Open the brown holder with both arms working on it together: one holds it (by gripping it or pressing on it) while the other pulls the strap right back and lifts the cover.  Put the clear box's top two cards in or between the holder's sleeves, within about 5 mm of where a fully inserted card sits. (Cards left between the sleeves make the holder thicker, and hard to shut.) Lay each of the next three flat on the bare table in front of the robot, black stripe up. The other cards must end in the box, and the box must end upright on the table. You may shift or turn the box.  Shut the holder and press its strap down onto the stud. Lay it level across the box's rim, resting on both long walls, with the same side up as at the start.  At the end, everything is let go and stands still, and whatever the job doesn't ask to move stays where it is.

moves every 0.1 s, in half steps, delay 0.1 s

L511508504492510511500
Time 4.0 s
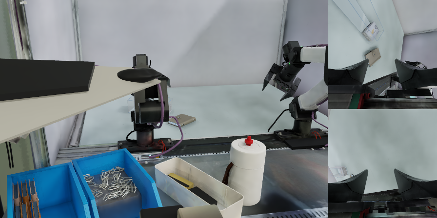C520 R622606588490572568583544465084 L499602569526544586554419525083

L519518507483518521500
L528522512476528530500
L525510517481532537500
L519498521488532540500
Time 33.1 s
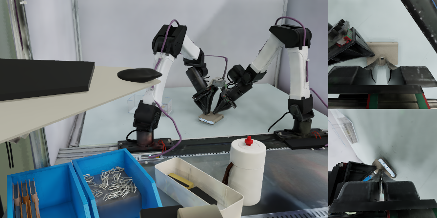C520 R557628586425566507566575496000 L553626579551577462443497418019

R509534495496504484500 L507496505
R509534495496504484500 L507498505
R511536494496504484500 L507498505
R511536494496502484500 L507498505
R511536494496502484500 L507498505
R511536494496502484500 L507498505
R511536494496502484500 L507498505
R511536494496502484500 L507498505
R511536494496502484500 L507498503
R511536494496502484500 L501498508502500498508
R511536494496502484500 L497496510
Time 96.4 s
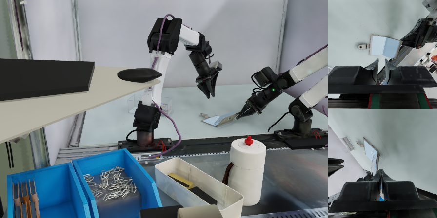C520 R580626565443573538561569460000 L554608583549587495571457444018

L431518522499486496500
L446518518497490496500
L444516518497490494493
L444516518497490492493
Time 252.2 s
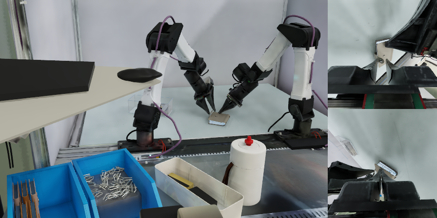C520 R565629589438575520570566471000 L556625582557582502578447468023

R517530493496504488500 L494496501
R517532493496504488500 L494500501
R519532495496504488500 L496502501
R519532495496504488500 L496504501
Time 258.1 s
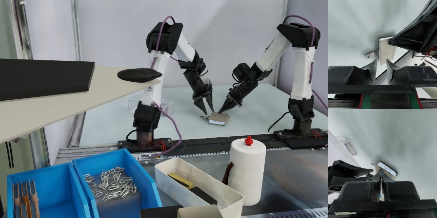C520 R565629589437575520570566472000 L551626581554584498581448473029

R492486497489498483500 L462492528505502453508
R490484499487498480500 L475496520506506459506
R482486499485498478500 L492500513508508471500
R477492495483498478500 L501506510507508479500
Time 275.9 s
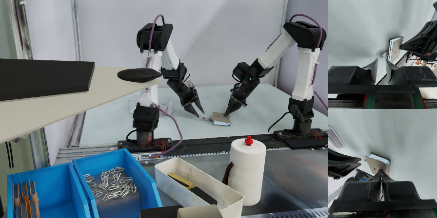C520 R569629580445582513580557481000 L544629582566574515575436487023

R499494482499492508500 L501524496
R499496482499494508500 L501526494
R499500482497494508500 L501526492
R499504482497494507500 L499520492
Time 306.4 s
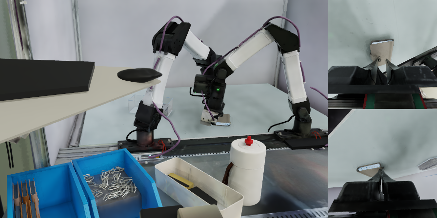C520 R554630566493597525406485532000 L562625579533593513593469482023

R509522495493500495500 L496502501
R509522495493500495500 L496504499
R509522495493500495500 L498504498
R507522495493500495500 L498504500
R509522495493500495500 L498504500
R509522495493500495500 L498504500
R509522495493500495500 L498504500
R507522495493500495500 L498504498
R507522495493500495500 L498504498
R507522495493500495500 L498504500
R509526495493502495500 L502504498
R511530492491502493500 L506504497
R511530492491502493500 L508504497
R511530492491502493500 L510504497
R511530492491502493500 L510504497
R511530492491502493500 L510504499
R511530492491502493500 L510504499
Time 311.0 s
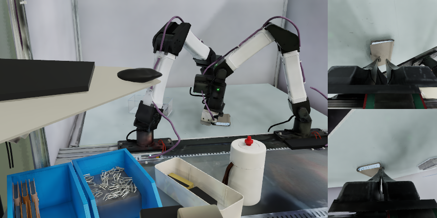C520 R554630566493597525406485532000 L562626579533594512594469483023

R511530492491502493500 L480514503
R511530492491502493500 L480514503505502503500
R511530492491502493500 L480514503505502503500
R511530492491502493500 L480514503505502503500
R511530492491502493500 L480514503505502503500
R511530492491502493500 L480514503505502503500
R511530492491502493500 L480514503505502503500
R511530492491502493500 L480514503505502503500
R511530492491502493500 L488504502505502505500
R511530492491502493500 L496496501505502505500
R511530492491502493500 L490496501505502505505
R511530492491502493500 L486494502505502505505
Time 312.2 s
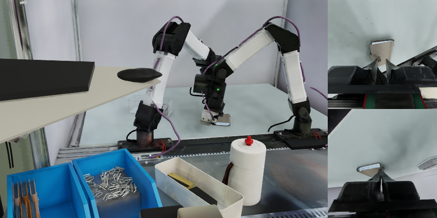C520 R554630566493597525406485532000 L562626579534593512593468483023

R511530492491502493500 L480494503505502505510
R511530492491502493500 L472496504505500505507
R511530492491502493500 L466500505505500505508
R511530492491502493500 L458506506505500507500
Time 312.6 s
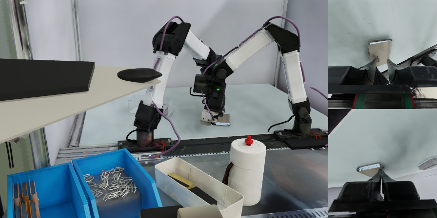C520 R554630566493597525406485532000 L563625578536593512593467483033

R511530492491502493500 L456506506505500509500
R511530492491502493500 L454512505505500509500
R511530492491502493500 L452516505506500511500
R511530492491502493500 L450518505506500511500
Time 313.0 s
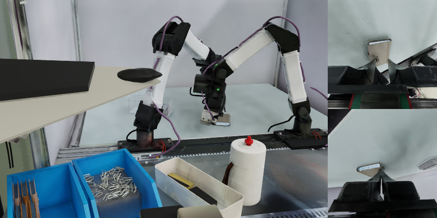C520 R554630566493597525406485532000 L564625578537592512592465483036

R511530492491502493500 L452522505504500514500
R511530492491502493500 L452526505504500516500
R511530492491502493500 L452526505504500516500
R511530492491502493500 L452526505504500516500
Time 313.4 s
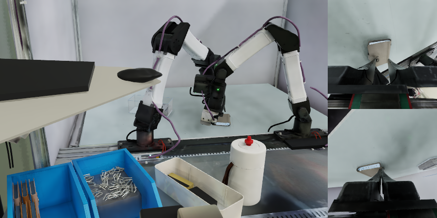C520 R554630566493597525406485532000 L564625578539591512591463483036

R511530492491502493500 L452526505504500516500
R511530492491502493500 L452526505507500517500
R511530492491502493500 L452524505507500517500
R511530492491502493500 L452526505507500517500
R511530492491502493500 L452524505507500517500
R511530492491502493500 L452524505505500518500
R511530492491502493500 L452524503505500518500
R511530492491502493500 L452524503505500518500
R511530492491502493500 L452526505505500518500
R511530492491502493500 L452526505505500518500
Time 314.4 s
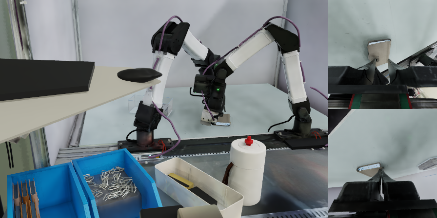C520 R554630566493597525406485532000 L564625578539591511591463483036

R511530492491502493500 L454524503505500518500
R511530492491502493500 L456524502505500518500
R511530492491502493500 L462520502502500516500
R511530492491502493500 L467514499502500514500
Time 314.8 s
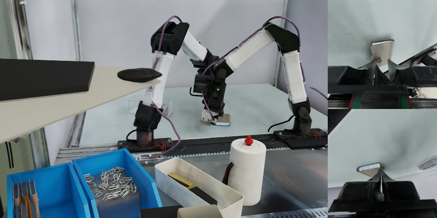C520 R554630566493597525406485532000 L562626579538592513592464482036

R511530492491502493500 L471512498502500512500
R511530492491502493500 L471512498502500512500
R511530492491502493500 L478508499501500510500
R511530492491502493500 L483506496499500508500
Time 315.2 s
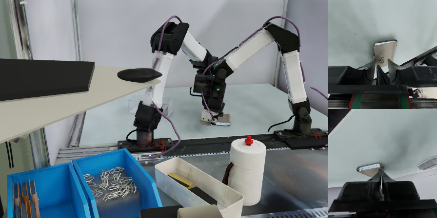C520 R554630566493597525406485532000 L560627579535593514593467482036

R511530492491502493500 L489504496
R511530492491502493500 L495498495
R513530492491502493500 L504494499
R511530492491502493500 L506492501
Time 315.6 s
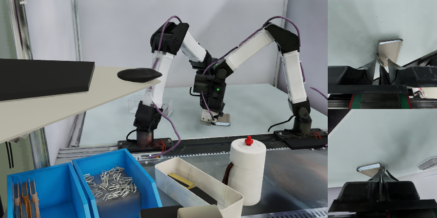C520 R554630566493596525406485532000 L557629579531594513594471482036

R511530492491502493500 L507492503
R513530492491502493500 L507492505
R513530492491502493500 L507492505
R511530492491502493500 L507492505
R511530492491502493500 L507492505
R513530492491502493500 L507492505
R513530492491502493500 L511494506
R513530492491502493500 L515498506
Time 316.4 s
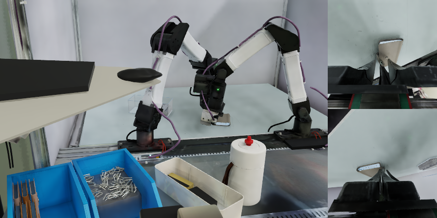C520 R554630566493596525406485532000 L557629579531594513594471482036

R513530492491502493500 L516502502
R513530492491502493500 L516506498
R513530492491502493500 L514508498
R513530492491502493500 L516506496
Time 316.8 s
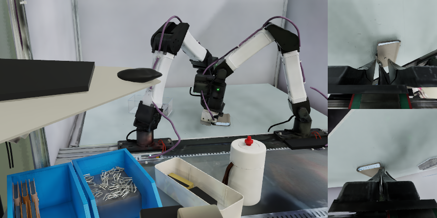C520 R554630566493596525406485532000 L558628580532594514594471481036

R513530492491502493500 L518504495
R513530492491502493500 L519504493
R511530492491502493500 L519504493
R511530492491502493500 L517504493
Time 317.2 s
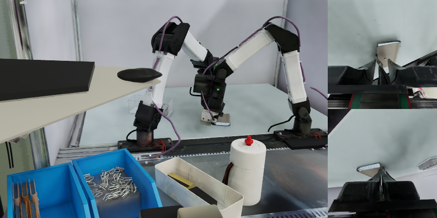C520 R554630566493596525406485532000 L558628580531594514594472481036

R511530492491502493500 L518504495
R513530492491502493500 L518504495
R513530492491502493500 L518504495
R511530492491502493500 L516504496
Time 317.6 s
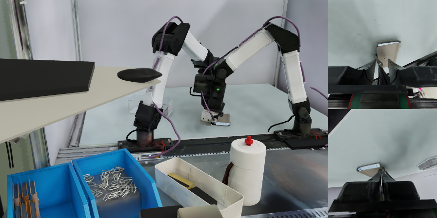C520 R554630566493596525406485532000 L558628580530594514594473482036

R513530492491502493500 L516504496
R511530492491502493500 L516504496499500494500
R511530492491502493500 L516504496499502494500
R513530492491502493500 L514504496499502494500
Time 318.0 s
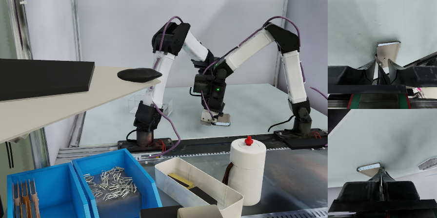C520 R554630566493596525406485532000 L558628580529594515595473483037

R511530492491502493500 L514504496499502494500
R513530492491502493500 L513504494499502494500
R511530492491502493500 L514504496499502494500
R511530492491502493500 L513504494499502494500
R511530492491502493500 L514504496499502494500
R511530492491502493500 L513504494499502494500
R513530492491502493500 L514504496499504494500
R511530492491502493500 L518496497501504490500
R511530492491502493500 L522488499500506484500
R513530492491502493500 L526486498500506484500
R511530492491502493500 L532484499501506482500
R513530492491502493500 L530484500501506482500
R511530492491502493500 L530484500501506482500
R513530492491500493500 L530484500501506482500
R513530492491502493500 L530484498501506482500
R511530492491502493500 L530484500501506482500
R511530492491502493500 L530484500501506482500
R513530492491502493500 L530484500502506484500
R511530492491502493500 L530484500502506484500
R511530492491502493500 L528484500502506484500
R511530492491502493500 L528484500502506484500
R511530492491502493500 L528484498502504484500
R511530492491502493500 L526486498502504484500
R511530492491502493500 L526486498502504486500
R511530492491502493500 L526486498502504486500
R511530492491502493500 L524486500502504486500
R511530490491500495500 L524486498500504486500
R511530492491500495500 L524486498502504486500
R511530492491502493500 L524486498502504486500
R511530492491502493500 L524486498500504486500
R511530490491502493500 L524486498500504486500
R511530490491500495500 L522486499500504486500
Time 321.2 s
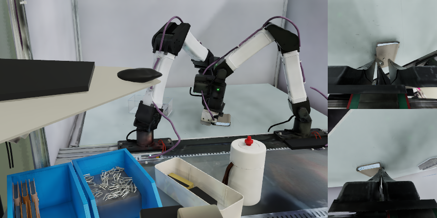C520 R554630566493596526406485532000 L560628580531594514594471483037

R511530490491500495500 L520488499500504488500
R511530490491500495500 L518488499503504490500
R511530490491502495500 L510492501503502493500
R511530490491502495500 L510492501503502493500
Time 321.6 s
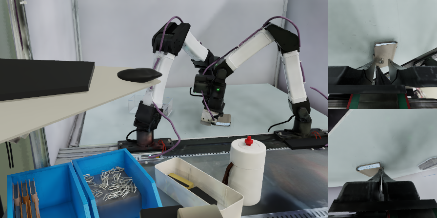C520 R554630566493596526406485532000 L561627580534593514593468483037

R511530490491502495500 L510492501503502493500
R511530490491502495500 L510492501503502493500
R511530490491500495500 L508492501503502493500
R511530490491502495500 L508492501
R511530490491500495500 L506492501
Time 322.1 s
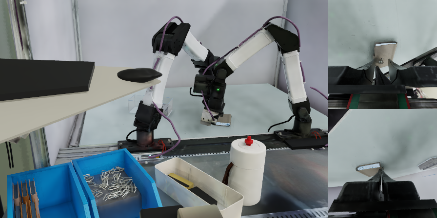C520 R554630566493596526406485532000 L562627580535593513593467482037

R511530490491500495500 L506492501
R511530490491502495500 L506492501
R511530490491502495500 L506494501
R511530490491500495500 L506494501
R511530490489500496500 L506494501
R511530490489500496500 L506494501
R511530490491500495500 L506492501
R511530490491500495500 L504494501
R511530490491500495500 L504494501
R511530490489502496500 L504494501
R505508495495502495500 L504494501
R502488500501502496500 L504494501
R507486507505510495500 L504494501
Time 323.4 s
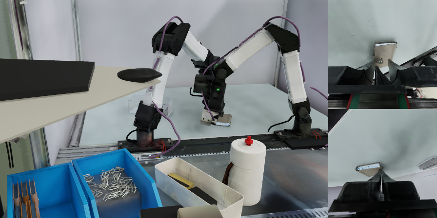C520 R554630566494596526406485532000 L562627580536592513592466482037

R508488513509518495500 L498496500
R504488514510518497500 L484502502501498508500
R504494512508516499500 L472506502500496512500
R506500513506510501500 L470508502500496512500
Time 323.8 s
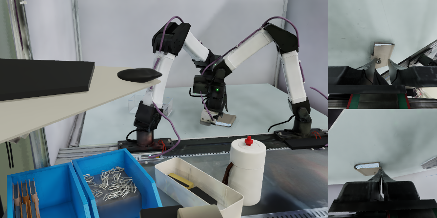C520 R555629567497596528407487535000 L566625580543589513590460480037

R504502514506508501500 L470508502500496512500
R506508513506508499500 L472508500500496512500
R508512511506506499500 L472508500500496512500
R508512511506506499500 L474508500500498512500
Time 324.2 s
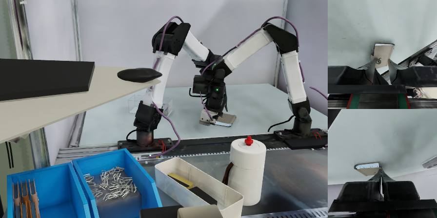C520 R556629567497596528408487536000 L566625580542590514590461480037

R508512511506506499500 L479508497497498510500
R508510511504506497500 L485510494497500508500
R507502509504506497500 L491506493497502505500
R507498507504506499500 L495504497
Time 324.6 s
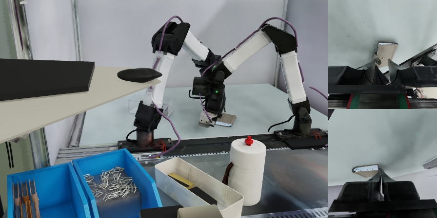C520 R555631567497596529408486537000 L564626579538591514592465481037

R507496505504506499500
R507494505 L503500504
R505496505 L503500504
R505496503 L503500504
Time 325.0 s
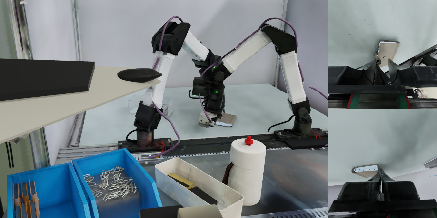C520 R556631568497595530409486538000 L563626579537592513592466480037

R504496501 L503500504
L505500503
L505500503
L505500503
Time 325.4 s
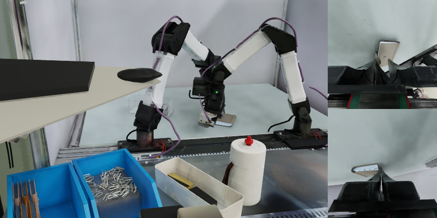C520 R556631568498595531409486539000 L563626579537592513592466480037

L505500503
L505500503
L505500503
L505500503
L504500501
L504500501
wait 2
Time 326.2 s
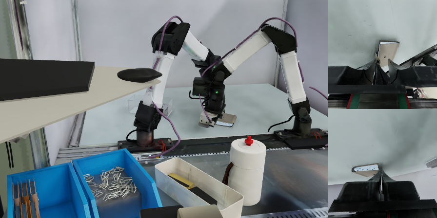C520 R556631568499595531409486539000 L563626579537592514592465480037

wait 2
R496498501
hold
R496498501
R496498501
R496498501
hold
R494494501 L498500500498508500500
R492490503 L496502499498518498500
R492476503498512502500 L494502499496528499500
R492460503498524502500 L494496499498534498500
R500462500498522502500 L496494501496528488505
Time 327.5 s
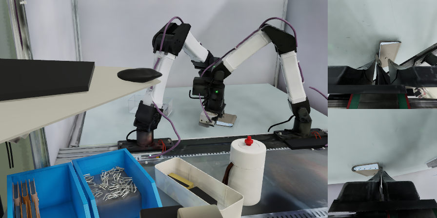C520 R556629569500595531410487541000 L563628579539592510590464475037

R514476496498516502500 L496494499493520481505
R531500493497510496500 L495500497491512481500
R535508493498506498500 L497508496494508485500
R527506494 L501510490495506491500
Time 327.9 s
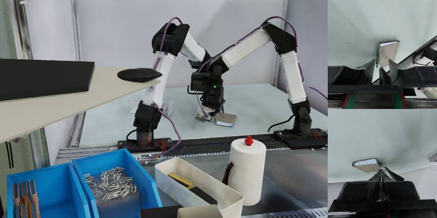C520 R557626569501595530413486547000 L562627581546589505585457469041

R518510495 L502508488497506494500
R504510497499502506500 L501506490497504496500
R502516498499502506500 L499504490
R500516498 L499504490
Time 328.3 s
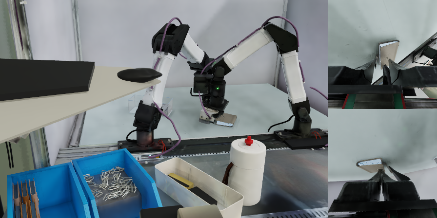C520 R560628568504595530413489548000 L563628581549587503583454469041

R498514498499502506500 L497504490
R496514499 L497502492
R498518498 L499500496
R500516498
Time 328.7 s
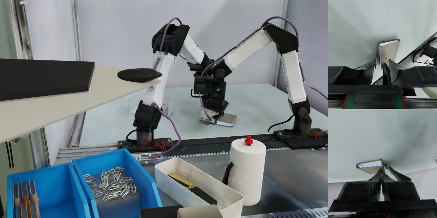C520 R560629568503595530413488548000 L563629580549587502583454468041

R500516498
R500514498
R500514498
R500514498
R500514498
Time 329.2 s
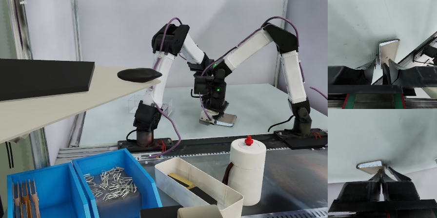C520 R560629568502595530413487548000 L563629579549587502583454468041

R500514498
R500512498
R500512498
R500512498
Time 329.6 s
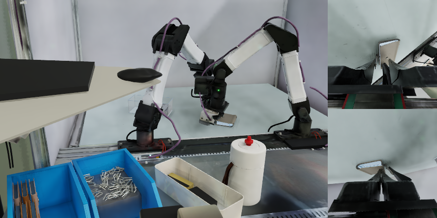C520 R560629568502595530413486548000 L563629579549587502583454468041

R500512498
R500512500
R500512500
R500512498
R500510498
R500510500
R502510500
R504516497498500498500
R505520495495502497500
R507524495493502497500 L504496497
R507528493492502497500 L510496497500502498500
R507526493491502495500 L514494496
R507526493491502495500 L518490495499500494500
R507526493491502495500 L521488495499502492500
R507526493491502495500 L525486494499502490500
R507526493491502495500 L524486497499502492500
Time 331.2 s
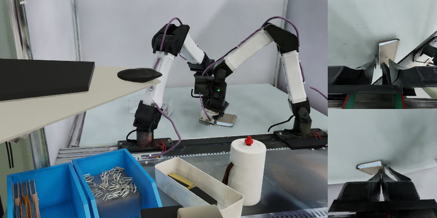C520 R560629568501595530414486548000 L563629579550587501582453468042

R507526493491502495500 L524488497499502492500
R507526493491502495500 L524488497499502492500
R507526493491502495500 L524486497499502492500
R509526493491502495500 L522488497499502492500
R507526493491502495500 L522488497499502492500
R507526493491500495500 L522488499499502492500
R507526493491500495500 L520488499501500492500
R507526493491500495500 L518490499499500492500
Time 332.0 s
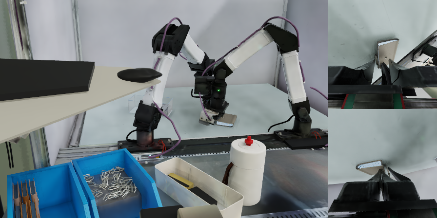C520 R560629568501595530414486548000 L564628579550586501582453468042

R507526493493500495500 L514492500
R507526491491500495500 L512494500
R507526491491500495500 L510496501
R507526493491500495500 L508496501
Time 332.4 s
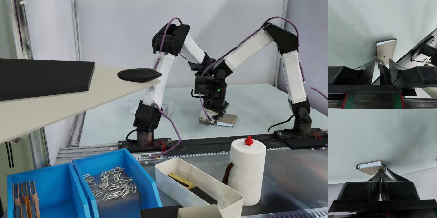C520 R560629568501595530414486548000 L565627579551586501581451468042

R507526491493500495500 L508496501
R507526491493500495500 L508496501
R507526493493500497500 L508496501
R507526491491500495500 L506498501
R507526491491500495500 L506498501
R507526491491500495500 L506498501
R507526491491500495500 L506498501
R507526491491500495500 L506498501
R507526491491500495500 L504498501
R507526491491500495500 L504500501
R507526491491500495500
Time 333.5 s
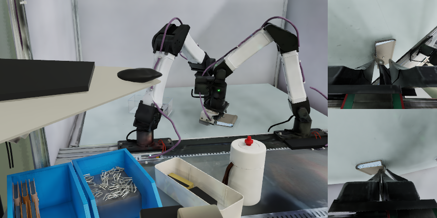C520 R560629568502595530414486549000 L565627579553585500581450468043

R505526491492500497500
R505526491492500497500
R505526491492500497500
R505526491492500497500
R505526491492500497500
R505526491492500497500 L492504503501498504500
R505526491492500497500 L486504504
R505526491492500497500 L484508504
R505526491492500497500 L481512507
R505526491492500497500 L481514507
R505526491492500497500 L481518507
R505526491492500497500 L484518504
R505524491492500497500 L488518504
R505524491492500497500 L490518501
R504526489492500497500 L494518501
R504526489492500497500 L496516501
R505524491492500497500 L500516498500498502500
R505526491492500497500 L500516498
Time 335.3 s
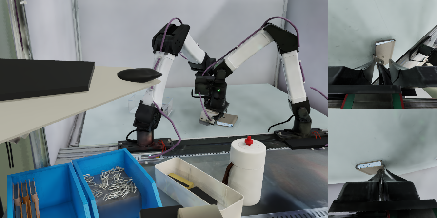C520 R561630569502595530414486549000 L566627579554584500580449468043

R504526489492500497500 L498516498
R504524489492500497500 L496516499
R504524489492500497500 L496516499
R504524489492500497500 L494516499
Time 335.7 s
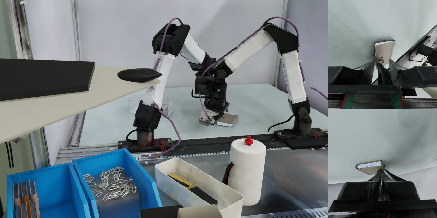C520 R561630569502595531414486549000 L567626579554584501580449468043

R504524489492500497500 L492518499
R503524490492500497500 L490518499
R503524490492500497500 L490518499
R503524490492500497500 L490518499
R503524490492500497500 L488520498499498506500
R503524490492500497500 L488520498499498506500
R503524490492500497500 L488520498499498506500
R503524490492500497500 L488518498499498506500
R503524490492500497500 L490510497499498508500
R503524490492500497500 L492502497499498508500
R503524490492500497500 L492496497499498508500
R503524490492500497500 L488492498499498510500
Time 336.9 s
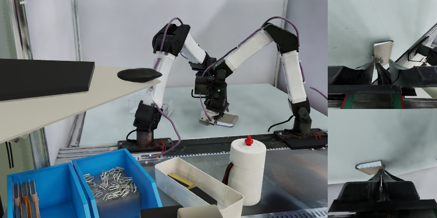C520 R561630569502595531414486549000 L568626579556583501579447468043

R503524490492500497500 L468500503498496512500
R503524490492498497500 L446510506498496516500
R503524490492498497500 L432522508497494519500
R503524490492500497500 L425528511497494519500
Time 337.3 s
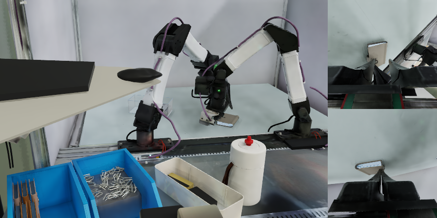C520 R561630569502595531414486549000 L572623578559581500576445466043

R503524490492498497500 L426536509497494519500
R503524490492500497500 L426544507499494520500
R503526490492500497500 L430550502499494522500
R503524490492498497500 L433552500500494524500
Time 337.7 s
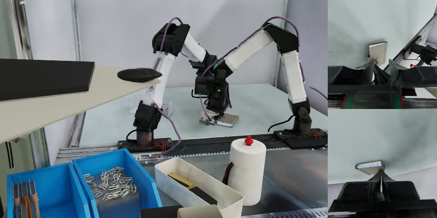C520 R561630569502595531414486549000 L571622579561579499574442467043

R503524490492498497500 L435552497500494528500
R503524490492500497500 L439550497500494528500
R503524490492500497500 L443550496500494528500
R503524490492498497500 L445550498500492528500
